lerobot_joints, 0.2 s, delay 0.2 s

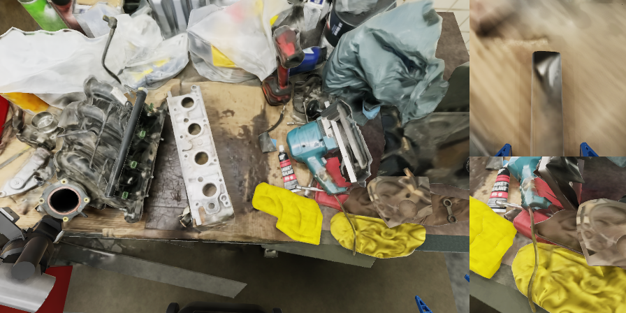R joints 49 -57 -95 -123 54 -77 67, 241 -414 244, 77 30 -57, 37 -93 1, 101. L joints 12 72 18 -132 40 86 9, 346 498 16, 48 45 -76, 77 -63 12, 39. Camera 291 -34 756, 35 2 -94, 5 -100 0
{"right_j1.pos": 49.5, "right_j2.pos": -57.2, "right_j3.pos": -95.4, "right_j4.pos": -123.3, "right_j5.pos": 53.5, "right_j6.pos": -77.3, "right_j7.pos": 67.0, "right_grip.pos": 100, "left_j1.pos": 11.7, "left_j2.pos": 72.2, "left_j3.pos": 18.2, "left_j4.pos": -131.8, "left_j5.pos": 39.7, "left_j6.pos": 85.8, "left_j7.pos": 8.5, "left_grip.pos": 39}

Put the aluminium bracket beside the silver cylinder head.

{"right_j1.pos": 49.5, "right_j2.pos": -57.2, "right_j3.pos": -95.4, "right_j4.pos": -123.3, "right_j5.pos": 53.5, "right_j6.pos": -77.3, "right_j7.pos": 67.0, "right_grip.pos": 100, "left_j1.pos": 11.6, "left_j2.pos": 72.2, "left_j3.pos": 18.0, "left_j4.pos": -131.6, "left_j5.pos": 39.6, "left_j6.pos": 85.7, "left_j7.pos": 8.6, "left_grip.pos": 33}
